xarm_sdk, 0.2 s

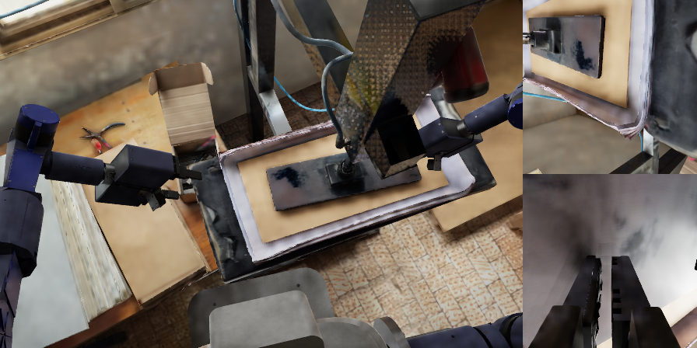R 398 -400 361, -2 57 -82, -2 82 57, 4. L 401 98 477, -9 -75 -65, -8 66 -75, 82. Camera 122 -1 1273, 32 -7 -94, -21 -98 0
right.set_servo_cartesian([398.1, -399.8, 361.4, 145.0, 0.0, -178.3])
right.set_gripper_position(46)
left.set_servo_cartesian([400.8, 98.1, 477.4, -131.1, -6.9, 179.1])
left.set_gripper_position(848)

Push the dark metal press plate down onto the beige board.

right.set_servo_cartesian([398.1, -399.8, 361.3, 145.0, 0.0, -178.3])
right.set_gripper_position(53)
left.set_servo_cartesian([400.7, 97.9, 477.5, -131.1, -7.0, 179.2])
left.set_gripper_position(849)
